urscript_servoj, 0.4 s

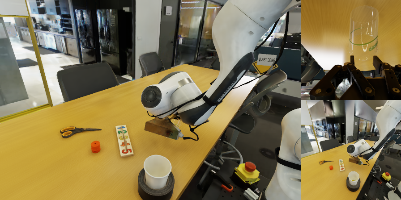R joints 24 1 -20 -146 -76 128 137, 467 -126 102, 21 -75 -63, 96 28 -2, 46. Camera 112 459 516, 59 -68 -44, -74 -67 5
servoj([0.4152, 0.0136, -0.3557, -2.5536, -1.3265, 2.2255, 2.3855])
rq_move(121)

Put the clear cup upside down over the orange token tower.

servoj([0.4075, 0.0344, -0.3562, -2.5553, -1.3616, 2.2736, 2.4203])
